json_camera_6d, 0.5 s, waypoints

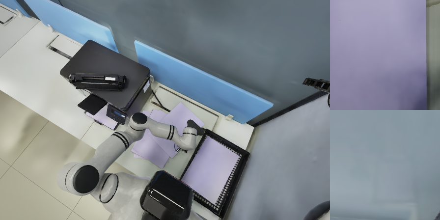R 428 -65 447, 22 -28 93, 93 35 -12, 62. L 96 220 965, 0 34 94, 71 66 -24, 31. Camera 1003, 0 -34 -94
{"right": {"position": [0.428, -0.065, 0.447], "rotation": [0.298, -0.891, -0.341, 0.928, 0.355, -0.116], "gripper": 0.062}, "left": {"position": [0.096, 0.220, 0.965], "rotation": [0.705, -0.666, 0.244, 0.710, 0.662, -0.242], "gripper": 0.031}}

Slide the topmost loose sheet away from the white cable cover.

{"right": {"position": [0.428, -0.065, 0.447], "rotation": [0.298, -0.891, -0.341, 0.928, 0.355, -0.116], "gripper": 0.062}, "left": {"position": [0.097, 0.222, 0.967], "rotation": [0.708, -0.664, 0.242, 0.707, 0.664, -0.243], "gripper": 0.030}}
